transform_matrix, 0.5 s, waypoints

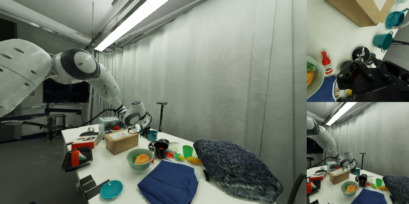R 741 183 126, 50 14 -85, 76 40 51, 46. Camera 178 -393 449, 73 68 -4, 69 -73 3
matrix: -0.411 0.761 0.501 0.741 0.907 0.396 0.143 0.183 -0.089 0.513 -0.853 0.126; gripper: 0.046

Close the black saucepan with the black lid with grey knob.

matrix: -0.285 0.789 0.544 0.768 0.956 0.276 0.100 0.177 -0.072 0.549 -0.833 0.096; gripper: 0.045
